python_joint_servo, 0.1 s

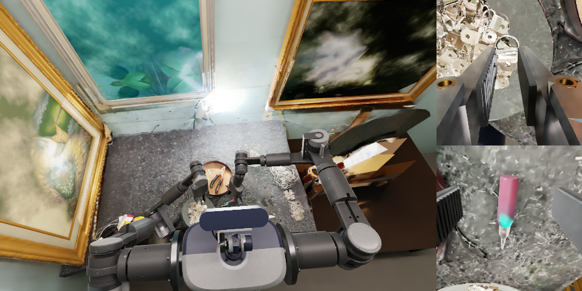R joints -11 90 -11 -81 84 74 146, 351 -55 44, -4 8 -100, -90 -44 0, 66. L joints -115 -100 149 -106 -28 127 -112, 343 112 69, -12 -1 -99, 59 -80 -6, 16. Camera -100 41 1290, 55 -3 -84, -7 -100 -1
right.servo_j([-0.192, 1.569, -0.185, -1.409, 1.460, 1.284, 2.551])
right.gripper.move(0.066)
left.servo_j([-2.001, -1.751, 2.595, -1.845, -0.495, 2.223, -1.948])
left.gripper.move(0.016)

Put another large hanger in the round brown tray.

right.servo_j([-0.191, 1.566, -0.189, -1.413, 1.461, 1.283, 2.553])
right.gripper.move(0.068)
left.gripper.move(0.013)
